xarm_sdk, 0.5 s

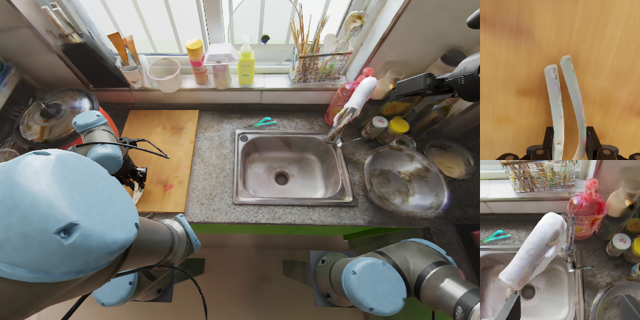R 376 -369 609, 52 1 -85, 0 -100 -1, 88. L 293 411 215, -26 -5 -97, 18 -98 0, 31. Camera 51 -1 941, 44 2 -90, 2 -100 -2
right.set_servo_cartesian([376.5, -368.5, 609.4, -179.6, -31.3, -0.1])
right.set_gripper_position(850)
left.set_servo_cartesian([292.9, 411.0, 214.7, 179.9, 15.1, 10.5])
left.set_gripper_position(299)

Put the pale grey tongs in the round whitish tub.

left.set_servo_cartesian([294.3, 411.8, 234.3, 180.0, 14.9, 10.5])
left.set_gripper_position(4)
